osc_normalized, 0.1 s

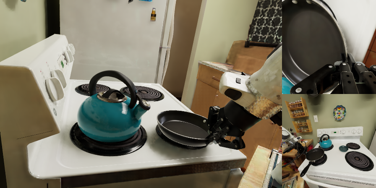R 239 299 96, 44 -19 -88, -81 35 -48, 7. Camera 111 807 370, 58 -74 -33, -75 -65 13

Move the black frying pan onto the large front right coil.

[-0.002, 0.000, -0.003, 0.000, 0.000, 0.000, 1.00]
